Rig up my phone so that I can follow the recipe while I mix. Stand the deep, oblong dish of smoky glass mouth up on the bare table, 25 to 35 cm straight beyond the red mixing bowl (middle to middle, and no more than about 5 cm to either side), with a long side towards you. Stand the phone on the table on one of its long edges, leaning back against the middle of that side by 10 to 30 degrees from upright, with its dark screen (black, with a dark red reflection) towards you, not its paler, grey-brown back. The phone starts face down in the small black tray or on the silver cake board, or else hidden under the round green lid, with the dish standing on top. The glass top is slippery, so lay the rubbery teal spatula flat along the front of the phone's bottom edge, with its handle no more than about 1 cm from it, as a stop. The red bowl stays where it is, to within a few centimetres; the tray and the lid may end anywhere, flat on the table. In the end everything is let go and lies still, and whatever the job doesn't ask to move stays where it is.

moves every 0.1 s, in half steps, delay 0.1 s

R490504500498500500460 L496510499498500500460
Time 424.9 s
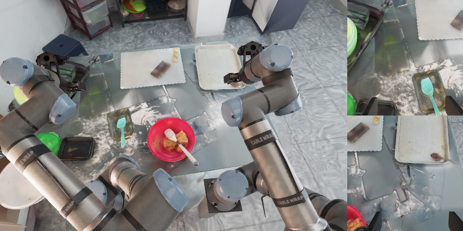C558 R563667397497588547600499509088 L395665385497588548600499508087

R477510501496500499460 L494518499495498497460
R447524499490498498460 L484546498489496493460
R418536500484498496490 L474570496482494489490
R376554500477496494468 L465596493477490486463
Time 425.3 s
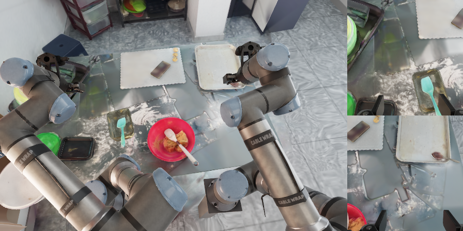C558 R561668397497589546600499509069 L394668385497589546600498509065

R346568499471496493482 L459616492471490485478
R319578499467494490500 L453628490467488482489
R305584497464494489500 L450634492465488481489
R297588497464494489500 L450638492465488481500
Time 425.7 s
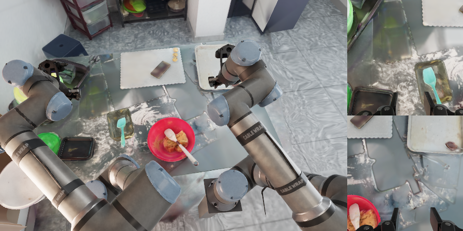C558 R544676398498594535599498511045 L389680384502593536599493514037

R291590496462494488500 L449640489465486481500
R289590495461494490500 L449640489464486481500
R287592495461494490500 L449640489464486481500
R287592497461494490500 L453634490465488481500
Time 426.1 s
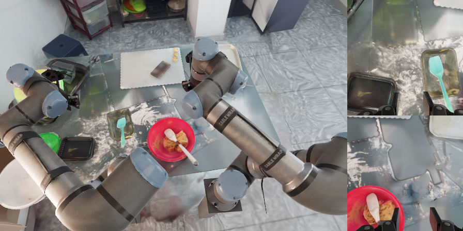C558 R519687398502598520599495514044 L383697383508597522597488520036

R287592497461494490500 L455628491467488482500
R287592497462494488500 L463604493475490486500
R288592497462494488500 L471582493480492489500
R288592497462494488500 L481554495487496493500
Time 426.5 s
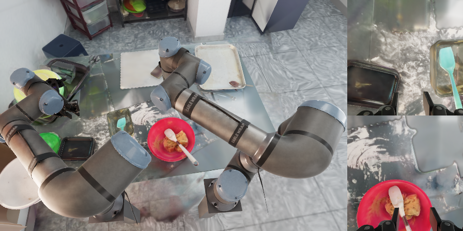C558 R494698397505600504598494518044 L378712382514599509595484527036

R288594497461494490500 L488532497493498496500
R287594497461494490500 L494516499
R287594497461494490500 L496508499
R287594497461494490500 L498504500
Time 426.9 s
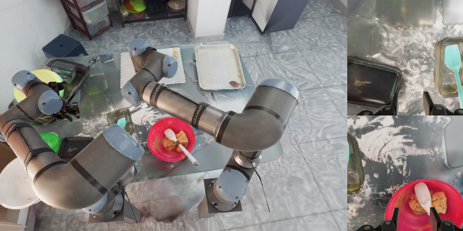C558 R468709397510599488597493522044 L376717381517598505594483529036

R288594497461494490500
R291596496461494490500
R295596495461494490500
R323608483465494491500
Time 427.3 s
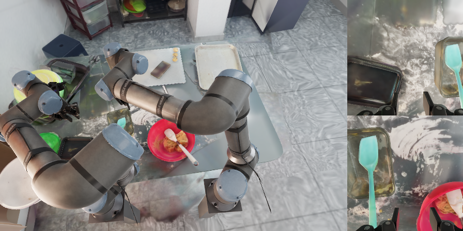C558 R443719397514595472597493525044 L376718381517598505594483529036

R352620474469494492500
R400626463479496495500
R439628456484496496500
R471608460492498498500
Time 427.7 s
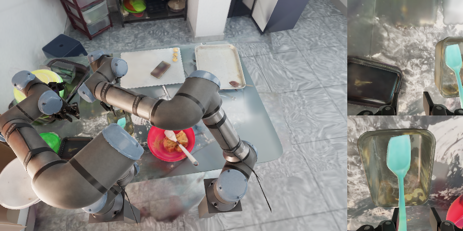C558 R424733395518590461596493528044 L376718381517598505594483529036

R490588465
R498560475
R500536484
R500520490
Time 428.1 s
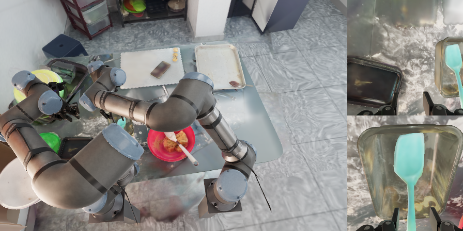C558 R422744390519589459595493529044 L376718381517598505594483529036

R499510494
R501506496
R500504498
hold
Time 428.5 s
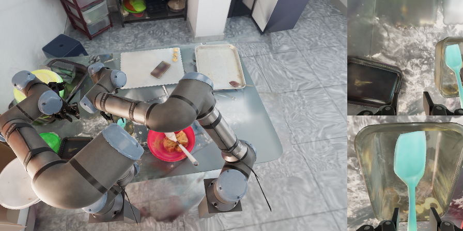C558 R422745390519589459595493529044 L376718381517598505594483529036

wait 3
R501508496
R502516492
R505534481
R509550471
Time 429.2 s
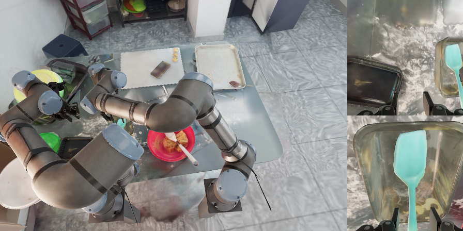C558 R422747389519589458595493529044 L376718381517598505594483529036

R510554469
R510552469
R508542475
R507534481
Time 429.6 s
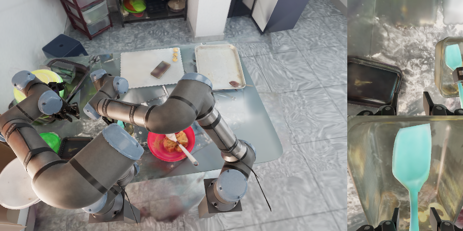C558 R423753386519589458595493529044 L376718381517598505594483529036

R505522487
R504512493
R501506496500500500460
R500502498500500500460
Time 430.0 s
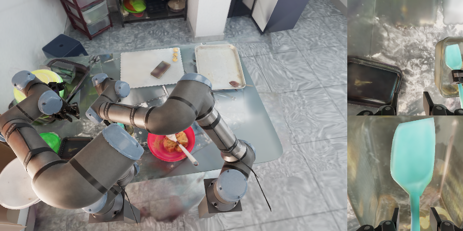C558 R424757384519589458595493529044 L376718381517598505594483529036

R500500498500500500460
hold
R500498500500500500466
R500498500500500500481
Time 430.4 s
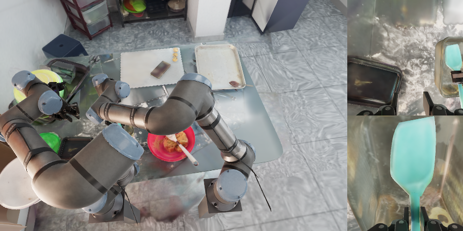C558 R424757383519589458595493529017 L376718381517598505594483529036

R500490498502500500484
R500480498502500500484
R501462496509502504484
R501448496518502509490
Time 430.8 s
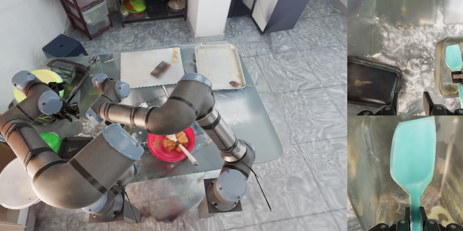C558 R424757383519589459595493529016 L376718381517598505594483529036

R500438498539502518490
R500430502555502526490
R499432504565502528490
R499436506567502529490
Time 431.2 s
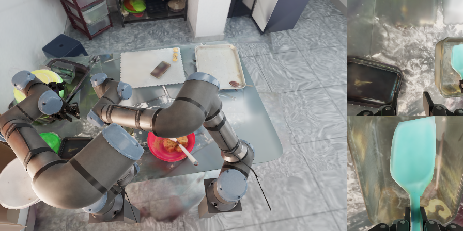C558 R424750383513595471596495528016 L376718381517598505594483529036

R499448506556502524490
R499460504542502521490
R499474504528502513490
R500484502517502508490
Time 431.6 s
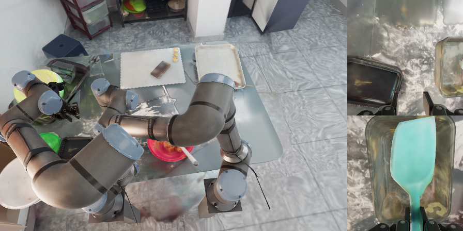C558 R424744383503600494596498526016 L376718381517598505594483529036

R500490502509502504490
R500494502
hold
hold
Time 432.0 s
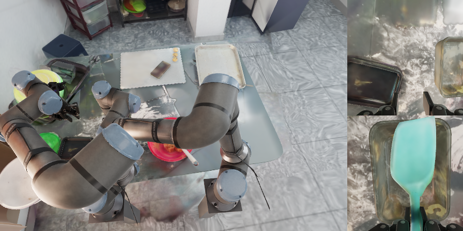C558 R424742383501600500597500525016 L376718381517598505594483529036

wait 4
R509502504500506500490
R520504511500512500490
R551506527500532500490
R580508542500552500490
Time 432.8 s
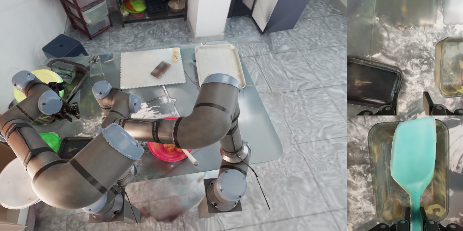C558 R425742384500600500597500523016 L376718381517598505594483529036

R620512563500578500490 L508506502
R652516579500598500490 L515510506
R675518591500614500490 L540526512
R690520596500622500490 L561540519
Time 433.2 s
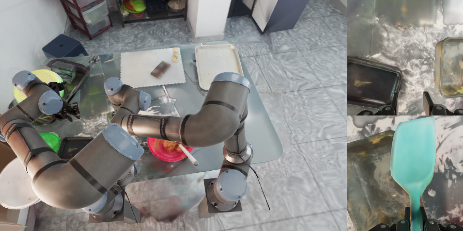C558 R437743391500600500600500495016 L377718382516598505594483529036

R700520601500628500490 L594560529
R704522602500630500490 L620576538
R706522602500632500490 L632596541
R706522602500632500490 L636610542
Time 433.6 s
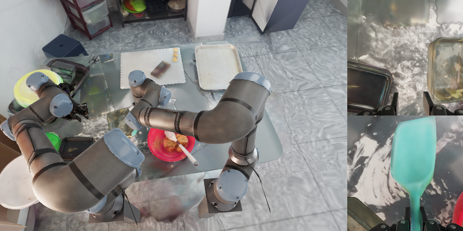C558 R460745403500600500584500445016 L386724385516599505594483529036

R700522599500628500490 L613614534
R692520597500624500490 L591614524
R665536582500606500490 L560596515
R639550569500590500490 L539578508
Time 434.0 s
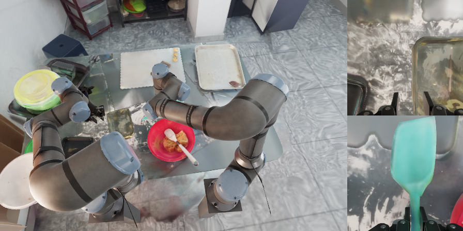C558 R484748415500600500544500410016 L400737390516599505594483529036

R600580547500562500490 L524552504
R567608531500542500490 L514532501
R539608516500524500490 L508518500
R521602507500512500490 L504510499
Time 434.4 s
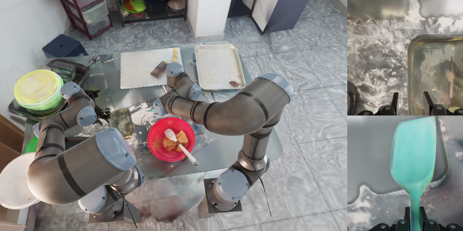C558 R497756422500600500515500401016 L403745390516599505594483529036

R512582503498506500490 L502506499
R506564501
R504544501
R502528499
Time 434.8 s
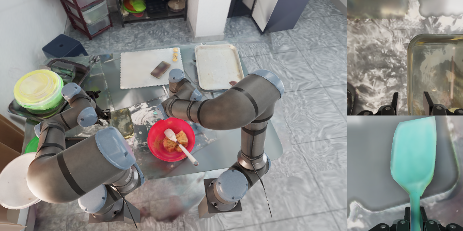C558 R499766423500600500512500401016 L404746390516598505594483529036

R502518499500500500519
R502514499500500500519
R502510499500500500519
R502508499500500500519
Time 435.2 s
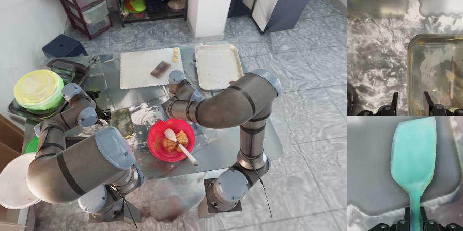C558 R499768423500600500512500401018 L404746390517598505594483529036

R502506499498500500514
R502506499
R502504499
hold
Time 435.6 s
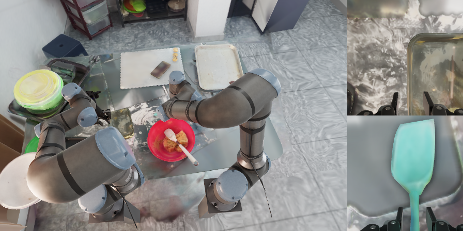C558 R500769422500600500512500401034 L404746390517598505594483529036

hold
hold
hold
hold
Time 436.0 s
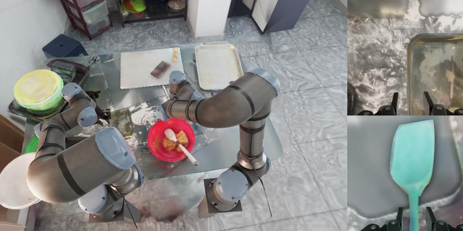C558 R500769422500600499512499401034 L404746390517598505594483529036

hold
R500490502 L502510500
R500480502 L504520501
R500450500 L508546502
R500422502 L514572501
R510392502505494503500 L516578502
R521372505511490507500 L516578502
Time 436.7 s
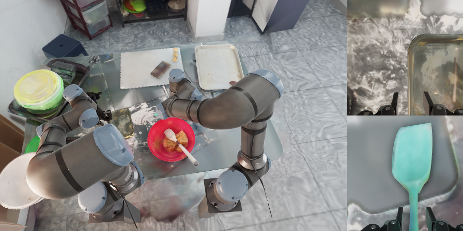C558 R500765422500600499512499401034 L404750391516599505594483529036

R554370513523472514500 L514564501
R584374519534458523500 L512554501
R619382525546440530500 L510536500
R643388531555428536500 L508524500
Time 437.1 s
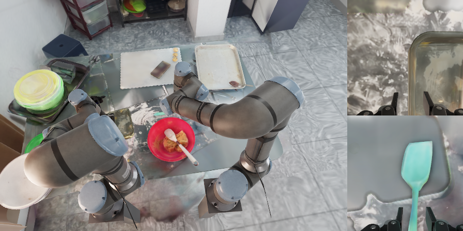C558 R505750424495600507521508403034 L406758391516599505594483529036

R659390533562420540500 L506516499498502500464
R669390533566414543500 L504510499498502500464
R671390532568414541500 L504508499498502500464
R669390531570414542500 L502506499
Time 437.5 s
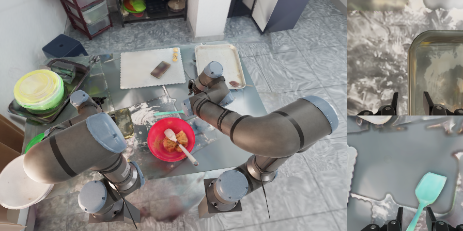C558 R523737428473593524546534418034 L406760391517598505594483529029

R654400528563424538500 L500504498500502500478
R638410524557432535500 L500502500500500500491
R606430520545448528500 L500490498500500500491
R581446516534460521500 L500476498500500500491
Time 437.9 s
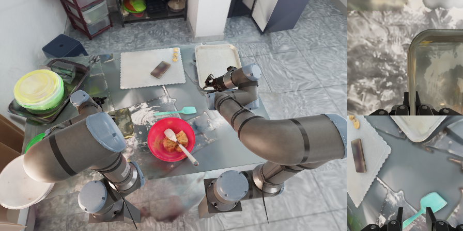C558 R541725432448579533561561449034 L406760391516599505594483528009

R553466509521474514500 L500446498
R532480506513486507500 L500416500
R516490502507492504500 L500412502
R508496502 L500418502
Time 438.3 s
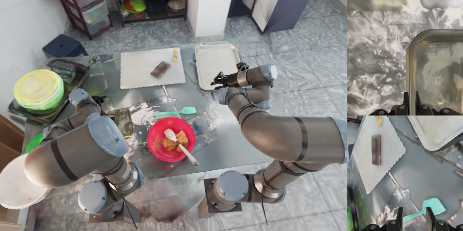C558 R549720433439572534562570464034 L407756391517599504594483528009

L500440502
L500460502
L500476502
L500486502
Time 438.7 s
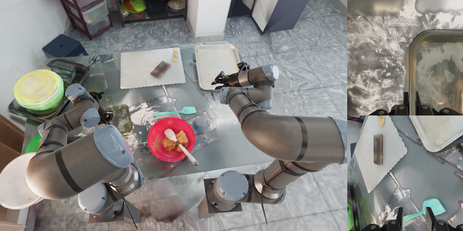C558 R550720433438571534562571466034 L407748391517599504594483528009

L500492502
hold
hold
hold
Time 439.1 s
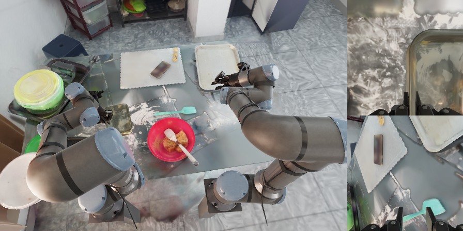C558 R550720433438571534562571466034 L407746391516599505594483528009

hold
hold
hold
L500504498
hold
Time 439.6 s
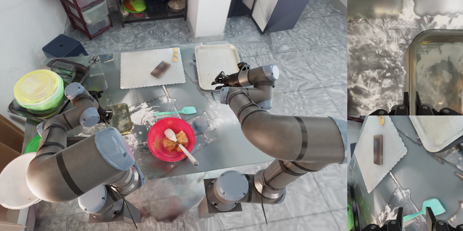C558 R550720433438571534562571466034 L407747391516599505594483528009

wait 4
L508500508500506500490
L517500516500512500490
L543500542500528500490
L565498563500542500490
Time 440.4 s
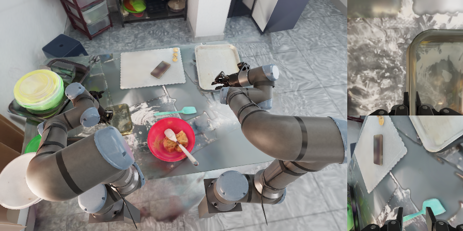C558 R550720433438571534562571466034 L407747392517598504595483526009

L598500594500564500490
L623500619500580500490
L644502636500594500490
L657502648500602500490
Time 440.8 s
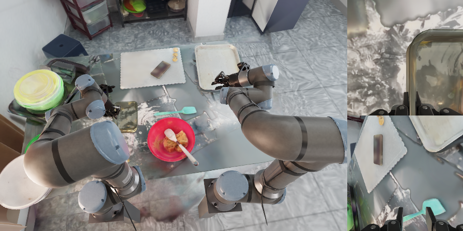C558 R550720433438571534562571466034 L417747402517598500598483504010

L664504654500606500490
L669504657500610500490
L671504658500610500490
L671504658500610500490
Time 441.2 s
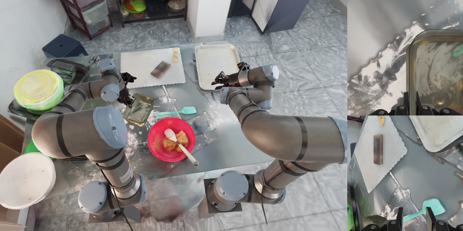C558 R550720433438571534562571466034 L436747420516598493591483462009

L671504658500610500490
L671504658500610500490
L669504657500610500490
L670504655500610500490
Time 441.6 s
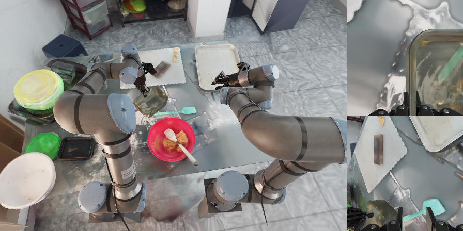C558 R550720433438571534562571466034 L456748439511598486564482425010

L653504641500600500490
L638506627500590500490
L606524596500568500490
L580544569500550500490
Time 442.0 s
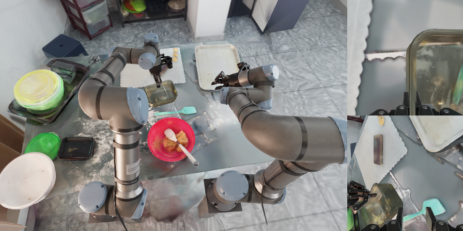C558 R550720433438571534562571466034 L474748457505598483528482406009

L549558543500532500490
L529568524500518500490
L516560512500510500490
L509552506
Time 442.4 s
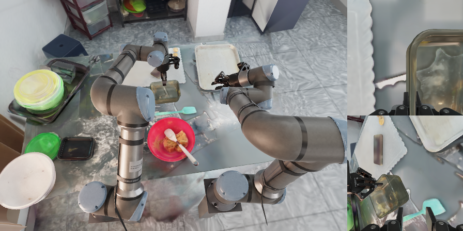C558 R550720433438571534562571466034 L481755463502598482512482402009

L505534503
L502524500
L502514499500500500524
L502508499500500500524
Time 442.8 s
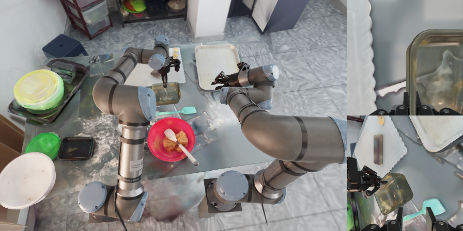C558 R550720433438571534562571466034 L482759464502598482511482402009

L502506499500500500524
L502506499500500500524
L500504498500500500515
L500504498
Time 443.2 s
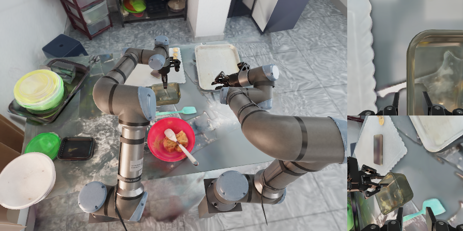C558 R550720433438571534562571466034 L482760464502598483511483402033

hold
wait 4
L500490502
L499480504
L500450510
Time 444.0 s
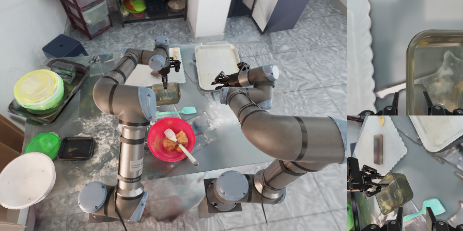C558 R550720433438571534562571466034 L482760464502598483511482402034

L499420514
L495402528502494500540
L491390537501488502540
L479412559505470503540
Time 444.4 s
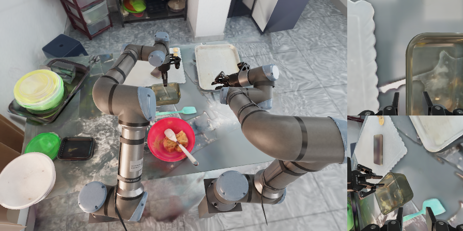C558 R550720433438571534562571466034 L482753465502598482511482402034

L471436577509454506540
L458472603513430507538
L447500623516412510523
L439516639518398511512
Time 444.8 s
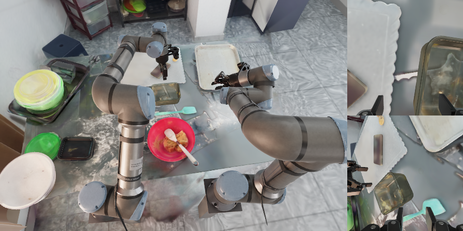C558 R550720433438571534562571466034 L480745474503599486529486405074

L435526649520390511512
L439538639518398511500
L444548626516406510500
L456566596513430507500
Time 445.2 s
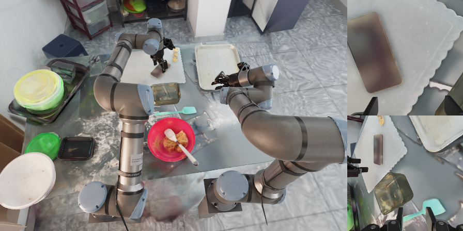C558 R550720433438571534562571466034 L473748491502600495566494425086

L466578570509448506500
L479574544505468503500
L486566525503482503500
L492546515502490500500
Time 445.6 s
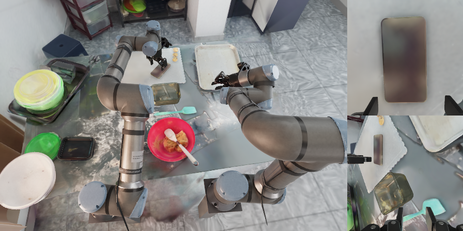C558 R550720433438571534562571466034 L469756500500600499582499443086

L494528507
L495518503
L496508501
L496504501
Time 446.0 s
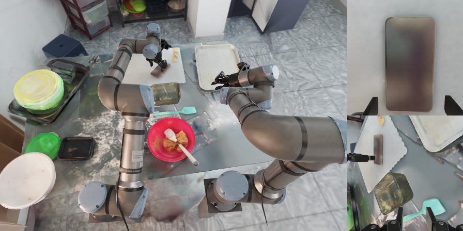C558 R550720433438571534562571466034 L468761501500600500584500446086

hold
hold
hold
hold
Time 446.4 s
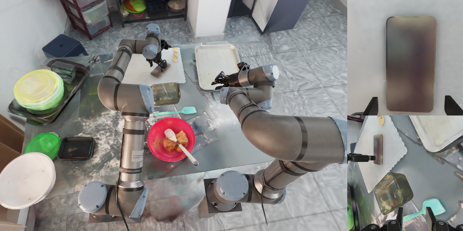C558 R550720433438571534562571466034 L468761501500600500584500446086

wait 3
L502508499
L502518499500502500500
L502532499
L502544499500504500500
L502548499
